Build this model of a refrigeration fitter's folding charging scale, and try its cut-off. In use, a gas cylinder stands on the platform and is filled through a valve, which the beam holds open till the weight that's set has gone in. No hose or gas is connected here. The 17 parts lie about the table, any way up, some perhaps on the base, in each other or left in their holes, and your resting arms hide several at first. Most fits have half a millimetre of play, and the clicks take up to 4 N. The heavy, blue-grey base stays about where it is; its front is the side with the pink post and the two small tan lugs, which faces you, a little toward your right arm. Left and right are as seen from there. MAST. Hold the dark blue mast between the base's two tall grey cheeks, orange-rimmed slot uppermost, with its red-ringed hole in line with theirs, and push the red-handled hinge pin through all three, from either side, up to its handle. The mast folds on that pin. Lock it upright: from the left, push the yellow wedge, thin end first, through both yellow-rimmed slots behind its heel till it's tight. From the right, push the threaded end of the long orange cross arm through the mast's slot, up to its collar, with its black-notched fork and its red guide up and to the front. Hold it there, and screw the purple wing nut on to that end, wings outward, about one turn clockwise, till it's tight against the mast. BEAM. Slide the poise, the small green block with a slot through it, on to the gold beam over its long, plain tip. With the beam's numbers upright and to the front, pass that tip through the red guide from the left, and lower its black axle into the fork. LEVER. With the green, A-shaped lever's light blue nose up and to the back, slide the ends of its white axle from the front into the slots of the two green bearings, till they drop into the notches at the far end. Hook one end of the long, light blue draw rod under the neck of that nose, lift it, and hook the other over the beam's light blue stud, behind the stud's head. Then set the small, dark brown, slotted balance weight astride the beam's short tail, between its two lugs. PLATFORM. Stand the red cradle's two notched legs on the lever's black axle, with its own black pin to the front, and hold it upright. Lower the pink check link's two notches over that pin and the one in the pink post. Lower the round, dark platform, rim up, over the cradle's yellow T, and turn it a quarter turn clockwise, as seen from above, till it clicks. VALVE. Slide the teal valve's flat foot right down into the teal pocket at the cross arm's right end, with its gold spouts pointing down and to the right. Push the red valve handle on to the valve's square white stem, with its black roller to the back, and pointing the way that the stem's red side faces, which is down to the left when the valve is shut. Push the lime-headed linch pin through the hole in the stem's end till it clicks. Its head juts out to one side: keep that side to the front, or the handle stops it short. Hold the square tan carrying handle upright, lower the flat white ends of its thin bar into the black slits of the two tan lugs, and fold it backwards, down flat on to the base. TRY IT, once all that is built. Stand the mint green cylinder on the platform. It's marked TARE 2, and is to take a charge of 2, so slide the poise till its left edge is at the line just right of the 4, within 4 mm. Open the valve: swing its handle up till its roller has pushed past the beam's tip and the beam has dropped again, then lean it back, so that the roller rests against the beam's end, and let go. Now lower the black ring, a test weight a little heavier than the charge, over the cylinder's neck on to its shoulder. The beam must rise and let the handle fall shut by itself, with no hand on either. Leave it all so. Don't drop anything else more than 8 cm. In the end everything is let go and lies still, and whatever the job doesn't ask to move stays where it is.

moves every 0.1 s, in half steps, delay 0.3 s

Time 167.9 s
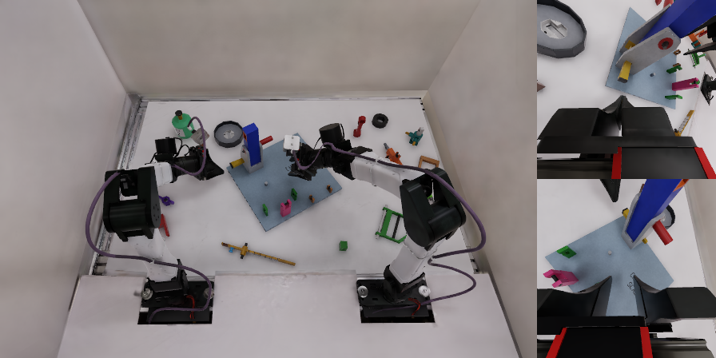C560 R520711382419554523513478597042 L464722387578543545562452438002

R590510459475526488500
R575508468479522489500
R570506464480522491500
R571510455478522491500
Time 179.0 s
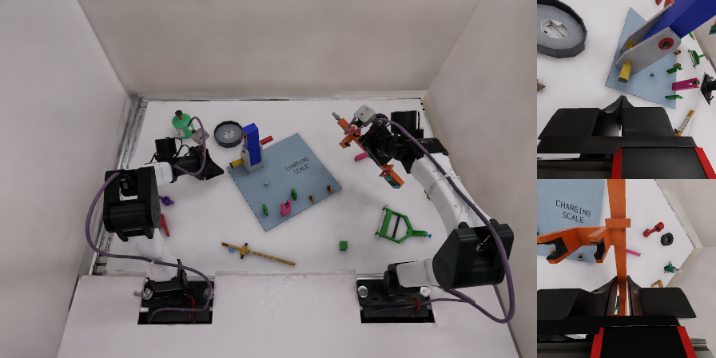C560 R576691383471570565569469565016 L464723387578543545562452438002

R426396501554468507490
R435404504551472507490
R428400505552468506490
R426394512556466504490
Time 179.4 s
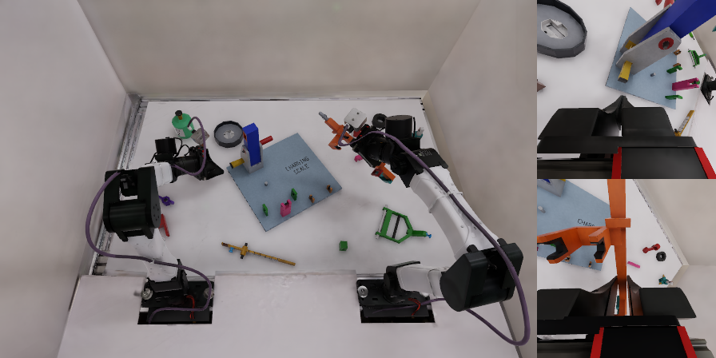C560 R567685381462561569562461568016 L464723387578543545562452438002

R436402514552472506490
R427404516554468504490
R423402520555468506490
R430406519551472504490
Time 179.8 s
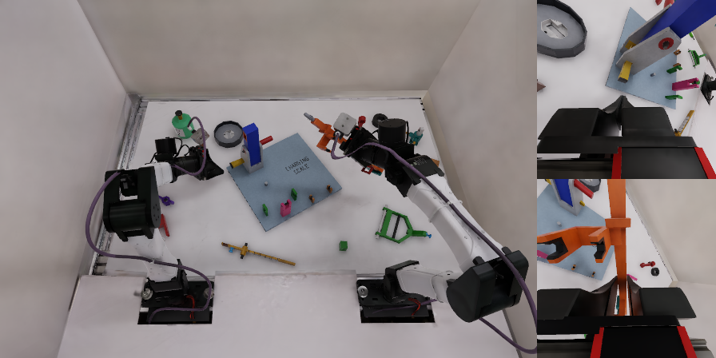C560 R557679380452551571553452570016 L464723387578543545562452438002

R423404518554470504490
R420406517554470504490
R430412516549474506490
R425408511554472507490 L509482486487500495539
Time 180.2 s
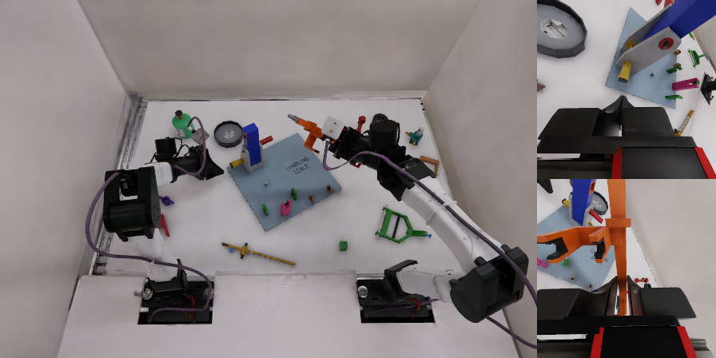C560 R546673381441540570542441569016 L464723387578543545562452438002

R422400508555472509490 L515466472473500489539
R431404505552474509490 L518460469471500489528
R428404499553474510490 L522434465468500486500
R432400495555474512490 L527414461465500483500
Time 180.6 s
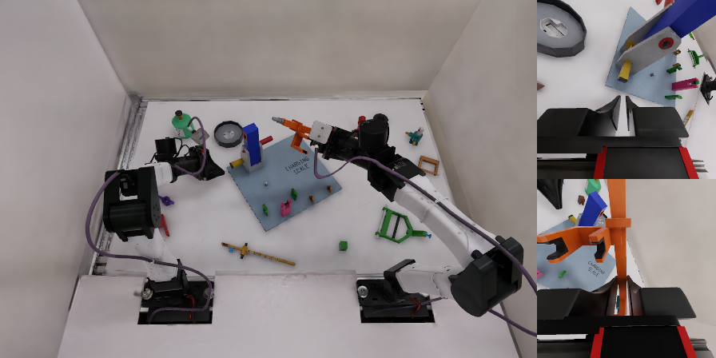C560 R537669382434532568535433565016 L464723387578544544562450440026

R431398491553476513490 L528406460465500483500
R431404485553476513490 L532398459465502481500
R434408482553478513490 L537398452461504479500
R436408478555478514490 L541396447458504476500
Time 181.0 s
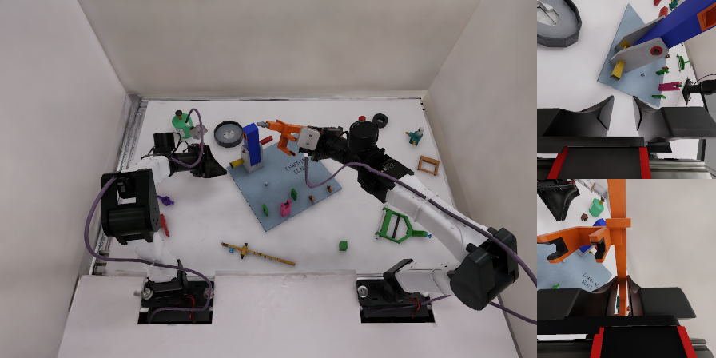C560 R525664381424520562527423558016 L465714385579547540561438451040

R454414483546482514490 L535418453468504481500
R451418477546482517490 L537414452467504479500
R448420472548482518490 L537410452464504479500
R443426466548480518490 L537406457467504479500
